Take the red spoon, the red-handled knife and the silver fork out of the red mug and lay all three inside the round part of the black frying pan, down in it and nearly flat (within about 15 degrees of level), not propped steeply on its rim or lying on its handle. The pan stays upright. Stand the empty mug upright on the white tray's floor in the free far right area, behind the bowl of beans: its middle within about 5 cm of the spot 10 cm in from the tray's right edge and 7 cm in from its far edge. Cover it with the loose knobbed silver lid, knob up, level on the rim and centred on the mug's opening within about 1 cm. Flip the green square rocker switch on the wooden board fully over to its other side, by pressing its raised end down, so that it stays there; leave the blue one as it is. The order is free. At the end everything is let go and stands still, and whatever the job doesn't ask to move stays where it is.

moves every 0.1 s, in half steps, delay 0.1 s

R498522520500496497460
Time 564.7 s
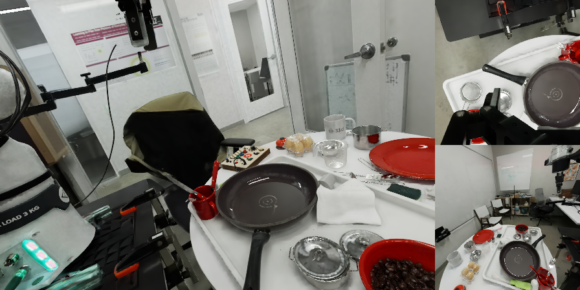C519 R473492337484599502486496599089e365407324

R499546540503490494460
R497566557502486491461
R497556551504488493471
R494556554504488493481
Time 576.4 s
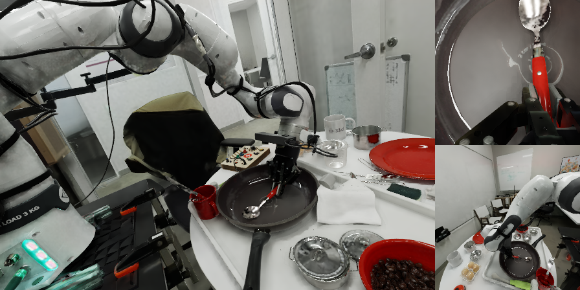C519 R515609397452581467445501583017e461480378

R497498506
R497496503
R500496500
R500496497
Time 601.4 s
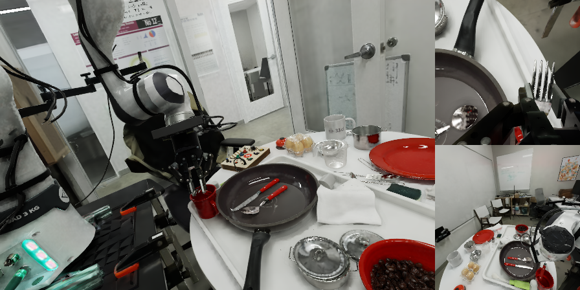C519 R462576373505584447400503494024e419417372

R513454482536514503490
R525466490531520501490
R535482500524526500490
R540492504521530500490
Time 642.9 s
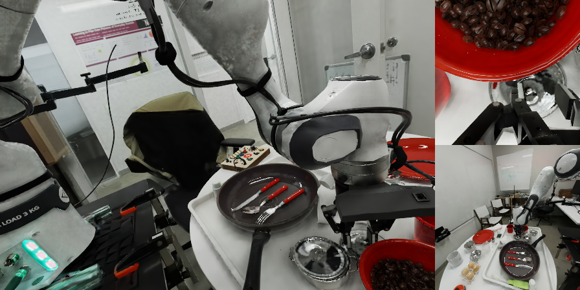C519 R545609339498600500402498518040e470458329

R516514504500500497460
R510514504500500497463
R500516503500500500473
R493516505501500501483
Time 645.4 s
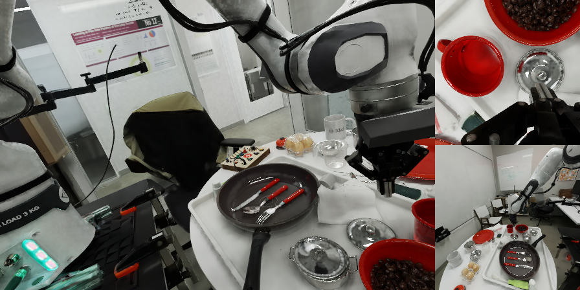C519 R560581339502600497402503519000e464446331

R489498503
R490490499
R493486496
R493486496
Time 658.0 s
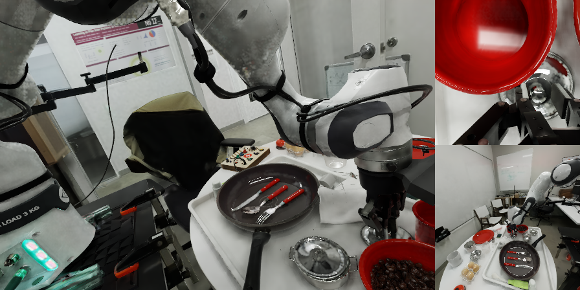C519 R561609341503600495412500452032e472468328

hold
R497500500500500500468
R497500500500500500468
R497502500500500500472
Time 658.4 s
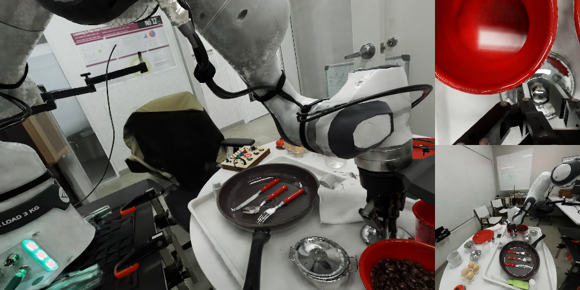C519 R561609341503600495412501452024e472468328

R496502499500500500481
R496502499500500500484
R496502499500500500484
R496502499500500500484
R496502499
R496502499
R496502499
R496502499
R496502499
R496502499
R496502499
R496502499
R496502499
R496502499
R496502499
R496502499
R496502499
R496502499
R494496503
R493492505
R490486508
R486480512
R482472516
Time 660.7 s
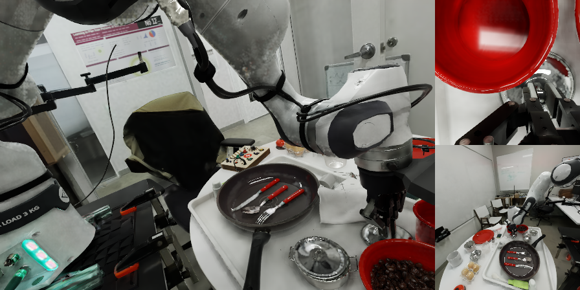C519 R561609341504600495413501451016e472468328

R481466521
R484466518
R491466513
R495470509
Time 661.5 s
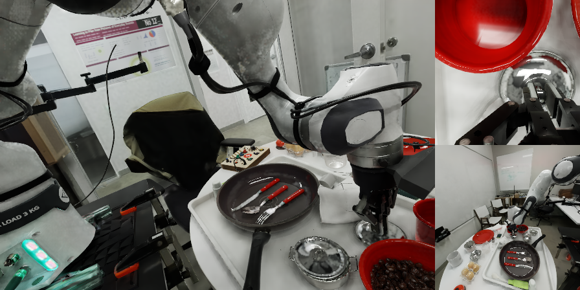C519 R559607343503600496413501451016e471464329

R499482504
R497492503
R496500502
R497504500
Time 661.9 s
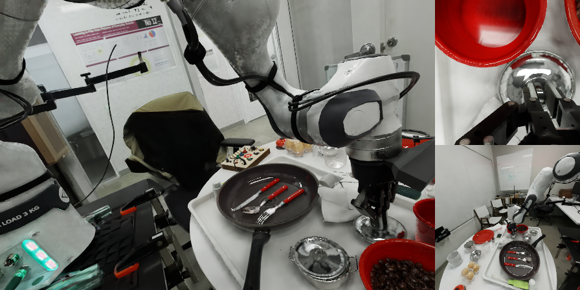C519 R559604344504600495412501452016e471462329

R500504500
hold
hold
hold
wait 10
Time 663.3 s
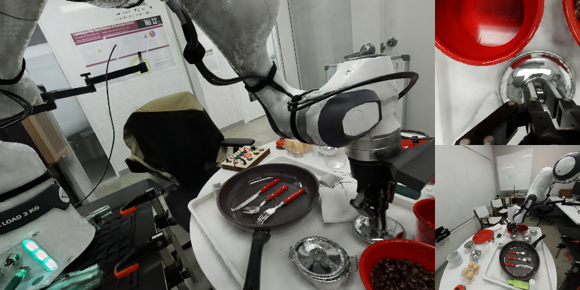C519 R558604344504600495412501452016e471462329

R501504501
R501504501
R500504500
hold
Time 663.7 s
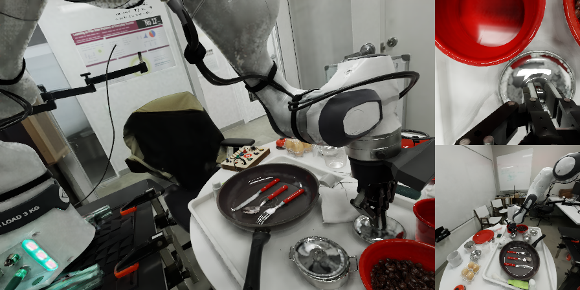C519 R558604344503600495412501452016e471462329

hold
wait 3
R494486503
R489470506
R489450506
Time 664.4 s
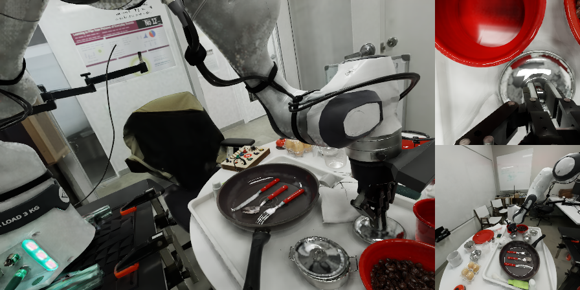C519 R559604344503600496412501452016e471462329

R486432503
R482416499
R476406497
R476406494
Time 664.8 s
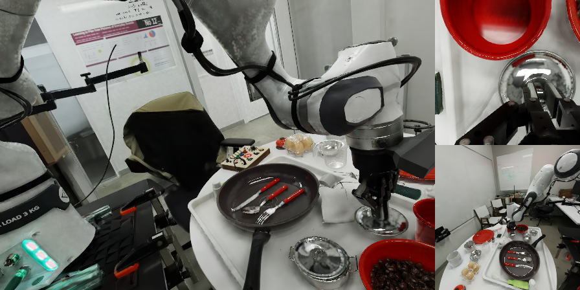C519 R561597345505600496412502452016e469458329

R474410493
R491430483
R506450476
R524472468
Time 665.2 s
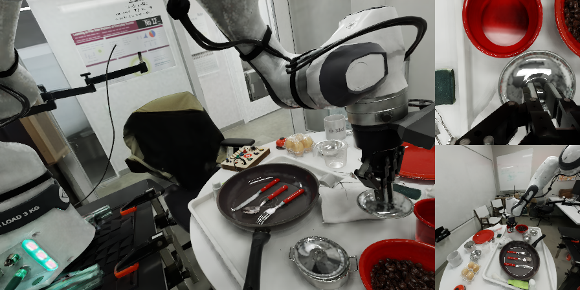C519 R562587344505600495412502452016e467452328

R542486463
R558494463
R565504467
R553510481
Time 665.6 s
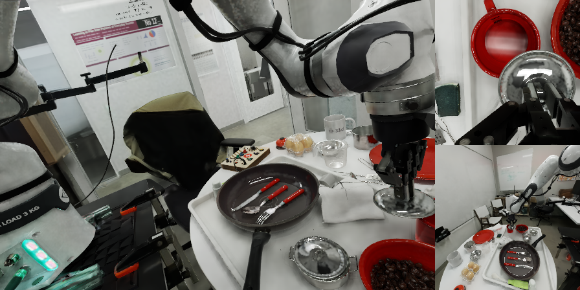C519 R568583337504600493412500452016e467454326

R549514488
R545512492
R544510494
R537508495
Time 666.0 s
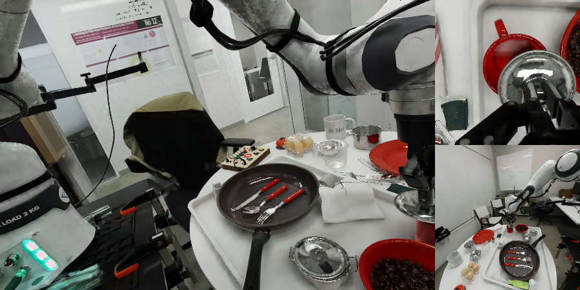C519 R575584332504600493412500452016e470461325

R530512500
R524514503
R519516506
R519518506
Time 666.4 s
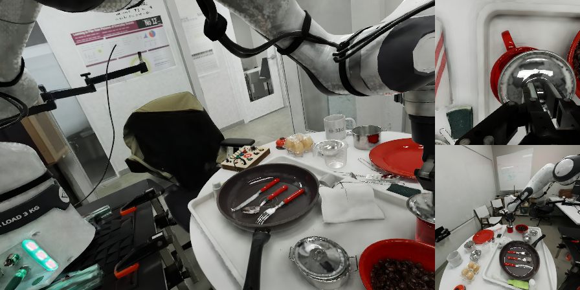C519 R578586330504600494412500453016e471465325

R516518506
R516516506
R513510509
R510506512
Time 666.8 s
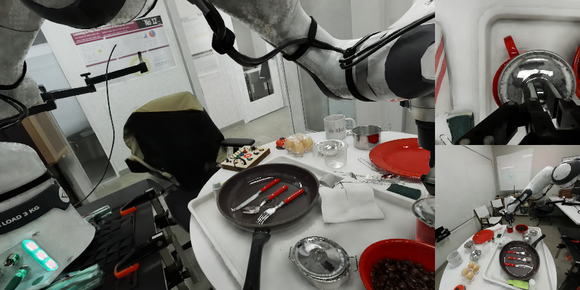C519 R579588329504600494412500453016e472468325

R506502514
R505500515
R503498514
R503498514
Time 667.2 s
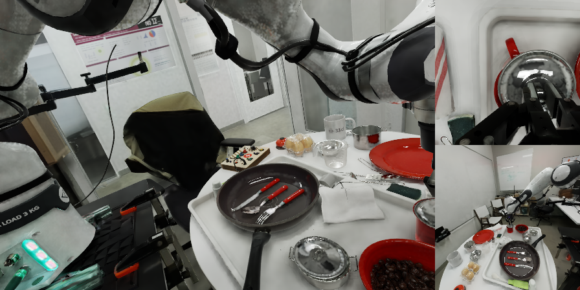C519 R580589329504600494412500453016e472470325

R502498513
R502500510
R500502506
hold
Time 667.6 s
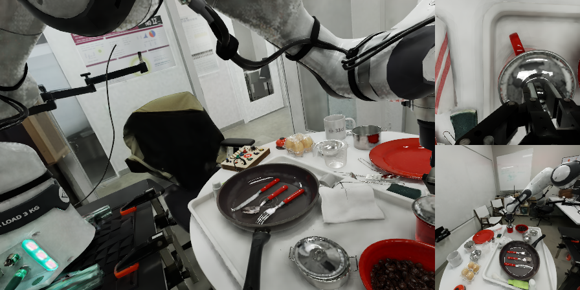C519 R580588332503600496412501452016e472470325

R501502496
R500500494
R500500494
hold
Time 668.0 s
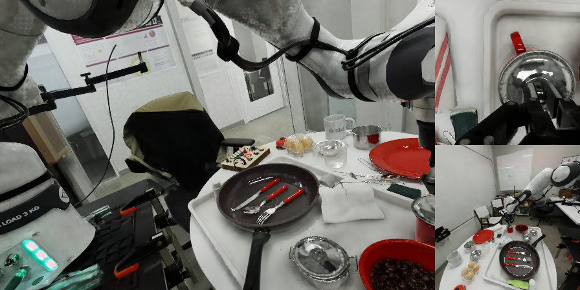C519 R580589331503600496412501452016e472470326

hold
hold
hold
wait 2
R500498500500500500524
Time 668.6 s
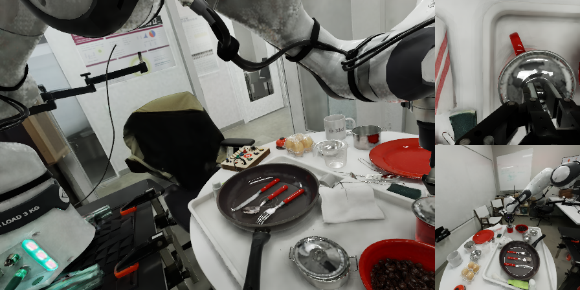C519 R580589331503600495412501452016e472470326

R500498500500500500524
R500496500500500500524
R500496500500500500515
R499472499500500500506
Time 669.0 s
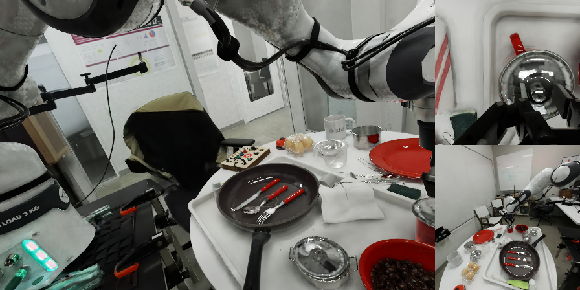C519 R581589331503600495412501452038e472470326

R497448500
R489420501
R473400503
R453386504
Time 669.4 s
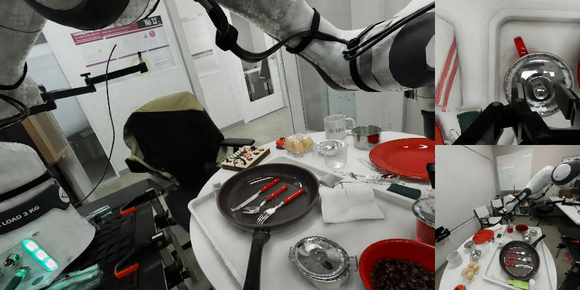C519 R583581331505600495412502452040e471465326

R436380504
R439412501502500507500
R443446500502500507500
R453478501
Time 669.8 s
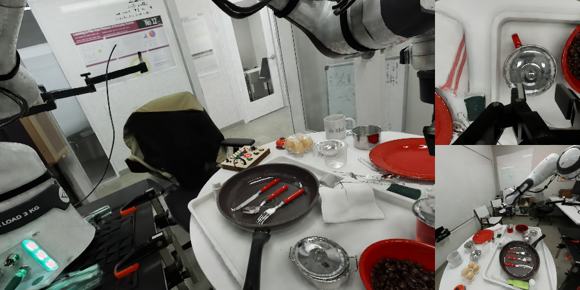C519 R580567331505600494413502452040e468456326

R463498502
R469504501
R475500501
R480496501
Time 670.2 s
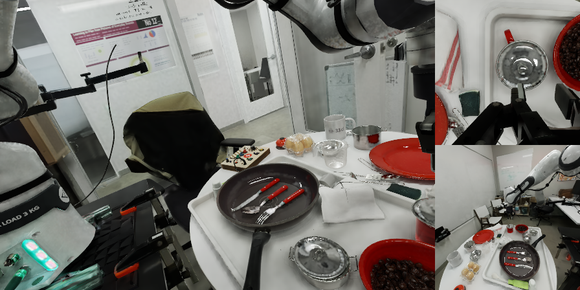C519 R577567331503600495413500452040e467452325

R486494501
R493496502
hold
R503504500
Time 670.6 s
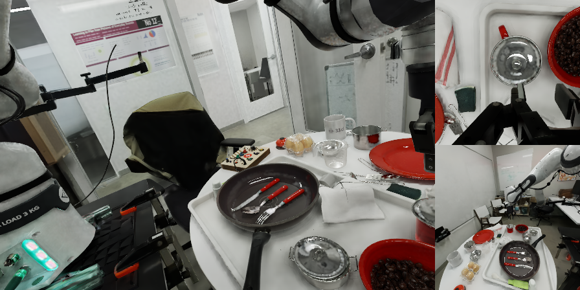C519 R575565331502600496412500452040e466450324

R506506500
R506504497
R506504497
R506502497
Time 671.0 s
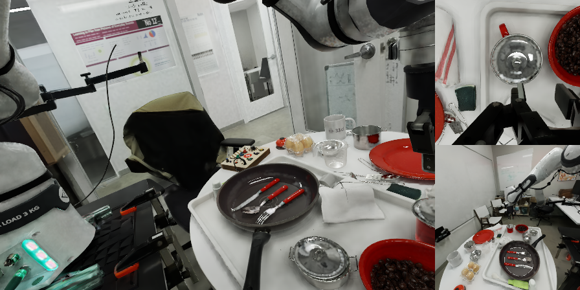C519 R575566332502600496413500451040e466450324

R506502497
R506502497
R504502498
R504502498
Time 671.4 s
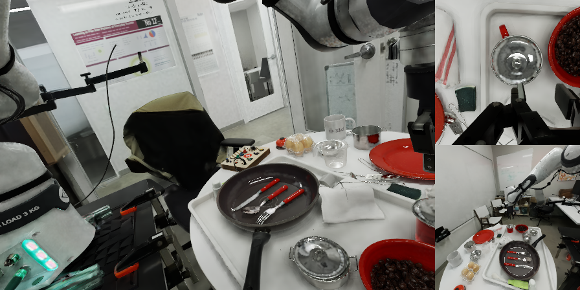C519 R575566331503600496413500451040e466450324

R504502498
R504502498
R504502498
R504502498
R504502498
R504502501
R504502501
R504502501
R503502500
hold
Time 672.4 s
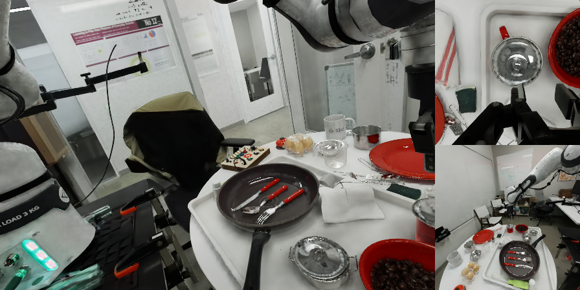C519 R575566331503600495412500452040e466450324

hold
hold
hold
hold
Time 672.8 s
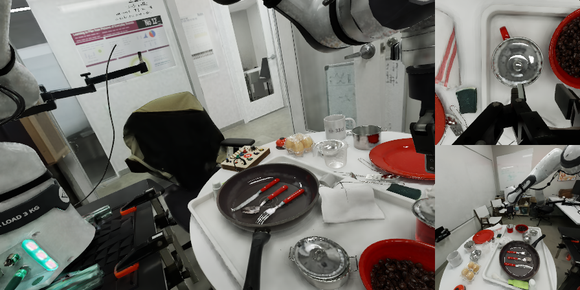C519 R575566331503600495412500452040e466450324

hold
hold
hold
hold
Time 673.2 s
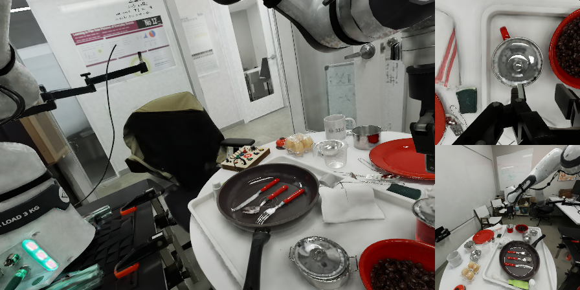C519 R575566331503600495412500452040e466450324

done
